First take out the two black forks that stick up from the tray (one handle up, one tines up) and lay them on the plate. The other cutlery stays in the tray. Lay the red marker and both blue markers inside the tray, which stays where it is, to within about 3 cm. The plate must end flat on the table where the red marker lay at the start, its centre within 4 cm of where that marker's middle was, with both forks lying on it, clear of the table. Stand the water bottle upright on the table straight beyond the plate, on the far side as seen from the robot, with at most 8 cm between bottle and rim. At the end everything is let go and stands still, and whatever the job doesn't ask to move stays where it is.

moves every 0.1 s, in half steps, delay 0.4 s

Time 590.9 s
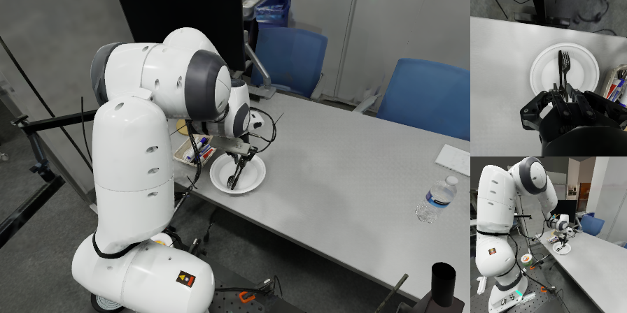C546 R489698433499600500409500540030e466556348

R500502504
R500502504
R500502504
R500502504
R500502504
R500502504
R500502504
R501502503
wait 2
R499504502
R499512502498498499540
R499518502498498499540
R499530502500498500540
R502536501501500498540
R501546503501500498536
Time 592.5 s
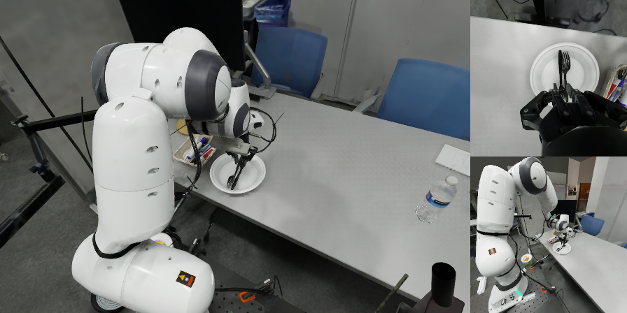C546 R489699434499600500409499540032e466556348

R502554505501500498526
R501558507503500499517
R503560508504500497507
R503556508
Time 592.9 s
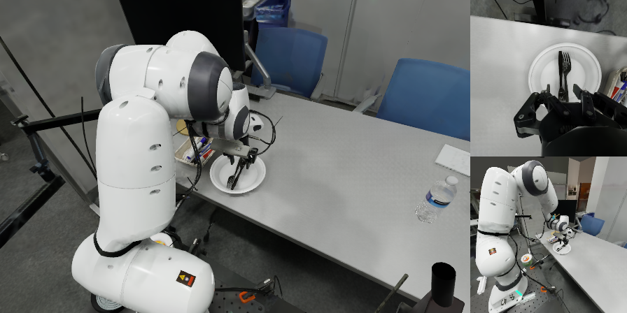C546 R488702433499600499408500540067e466558350

R503550508
R503540508
R503532508
R512520504
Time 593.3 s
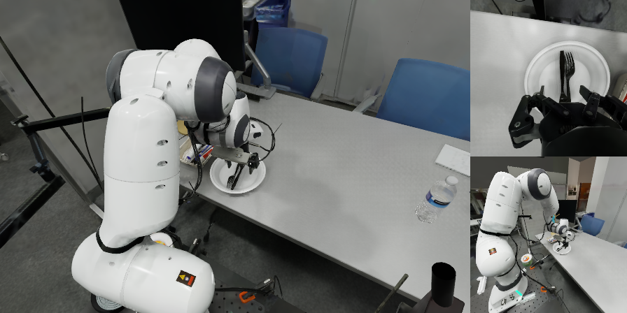C546 R488710433499600498408499540089e467562354

R521510499
R535504493
R545500487
R555498481
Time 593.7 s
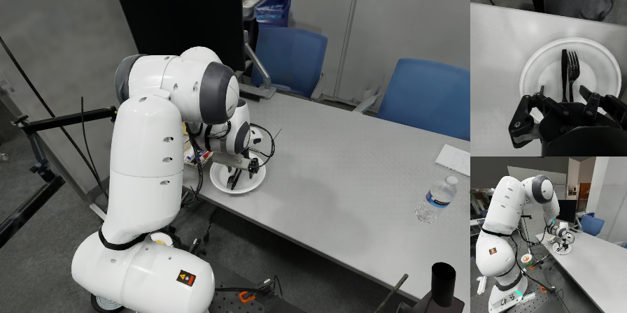C546 R488717433499600498408499540089e468566357

R562498476
R569498471
R573498468
R572498465
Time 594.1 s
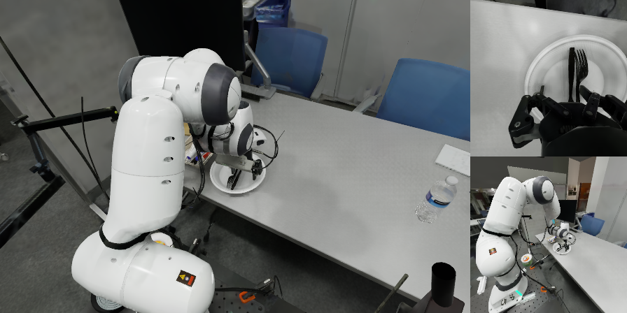C546 R492718432500600498408500540089e469567358

R572498465
R570498465
R570498465
R569498466
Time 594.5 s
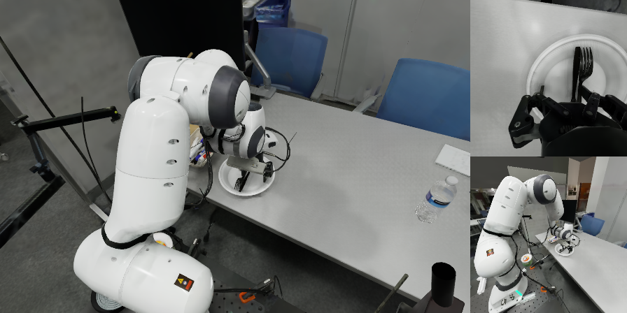C546 R503718428500600498408500540089e474567356

R569498466
R570498469
R572500470
R574500471
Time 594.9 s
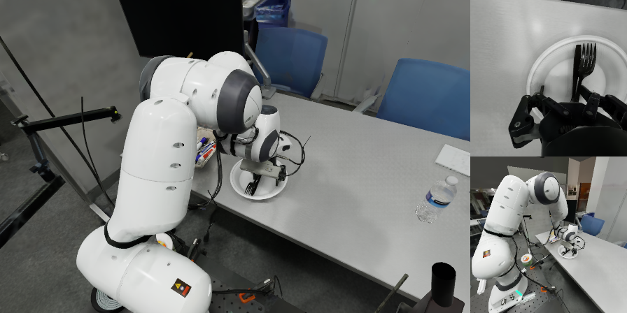C546 R514718423500600498408500540089e479567354

R574502471
R571502472
R571502472
R566502473
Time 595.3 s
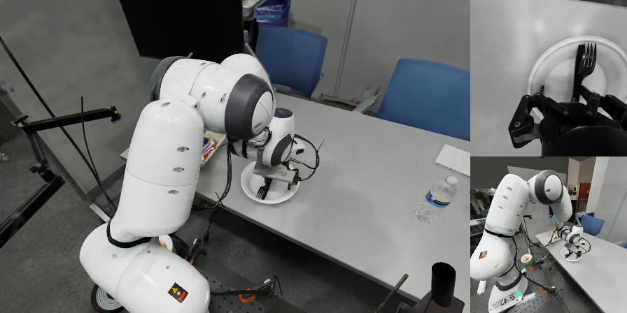C546 R525717418500600499408500540089e483567351

R563502474
R553502476
R547502479
R536502483
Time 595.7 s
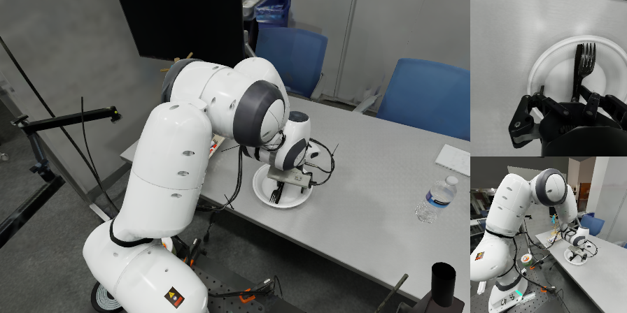C546 R536717413500600500408501540089e488568349

R530502486
R512496495
R495490502
R484478505
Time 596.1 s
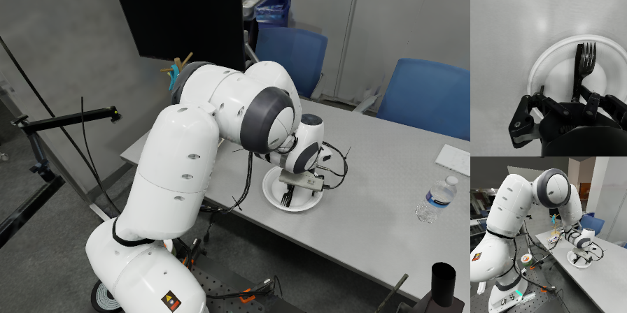C546 R545718409501600500408501540089e492569347

R477466509
R476448508
R475432505
R477426501
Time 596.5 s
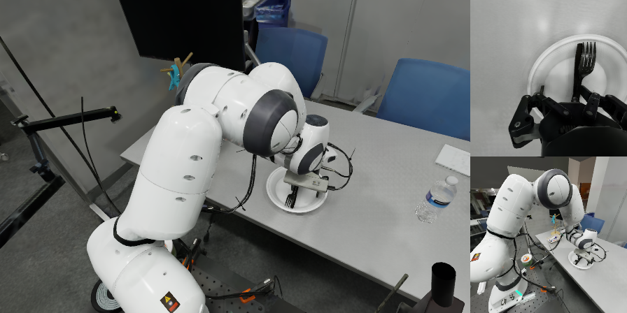C546 R547717408501600500408501540089e493569346

R477426497
R477444492
R475462487
R476478485
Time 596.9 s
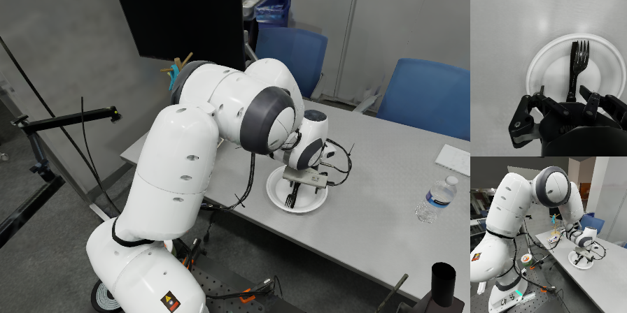C546 R546713411501600500408501539089e491567346

R476486485
R477488488
R480486490
R484486492
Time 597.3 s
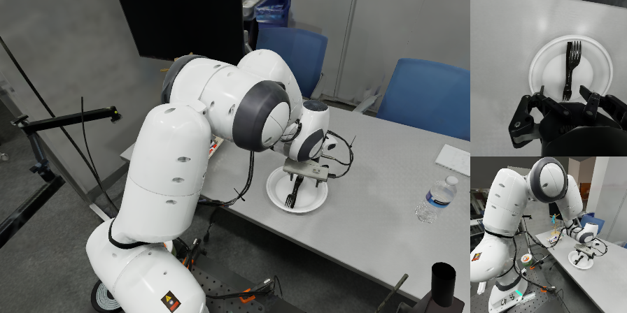C546 R546707412501600500408501539089e489564344

R489486494
R494490495
R497496496
hold
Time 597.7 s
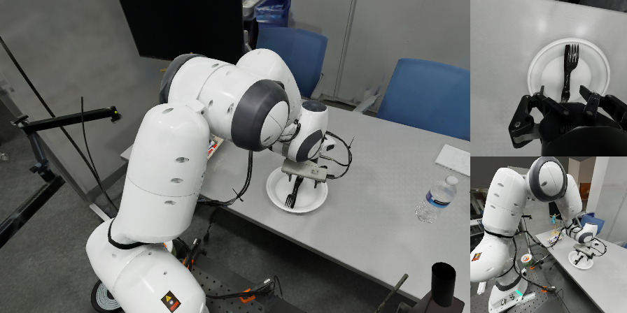C546 R545707411500600500408500539089e488563343

R504504500
R504504500
R505504503
R504504502
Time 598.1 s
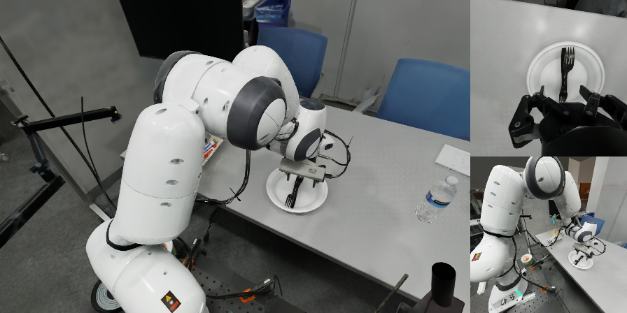C546 R543705410500600500408500540089e487561342

R503504504
R503504504
R503504504
R504504502
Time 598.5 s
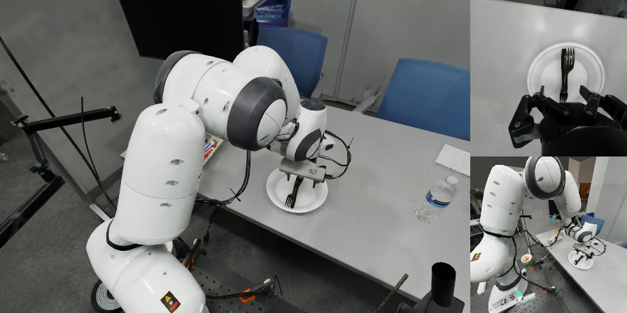C546 R543705409500600500408500540089e487561342

R504504502
R504504502
R504504502
R504504502
R505504503
R505502503
R504502502
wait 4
